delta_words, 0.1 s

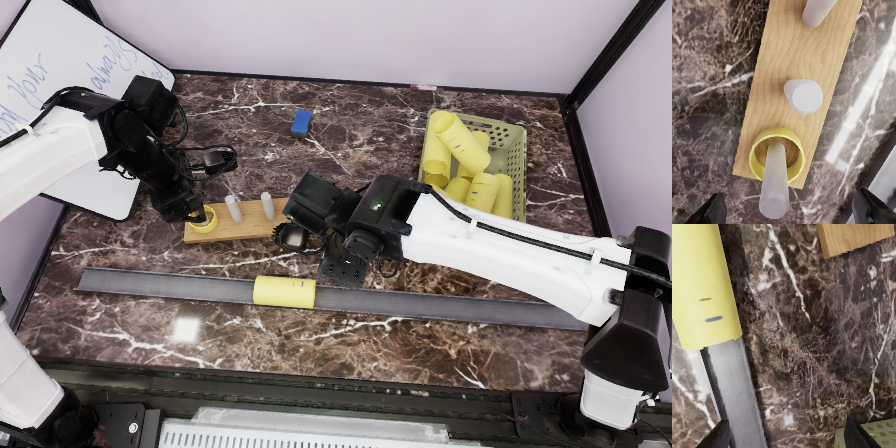R 17 600 250, -14 96 26, 21 -22 95, 64. L -246 618 361, 23 97 6, 40 -4 -91, 72. Camera 724, 2 89 46, 100 -2 0

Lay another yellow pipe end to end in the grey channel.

R right 25 up 15 away 16 tipaway 1 ccw 2 tipleft 6 open 1 L right 21 up 37 near 7 tipaway 4 tipright 7 open 1
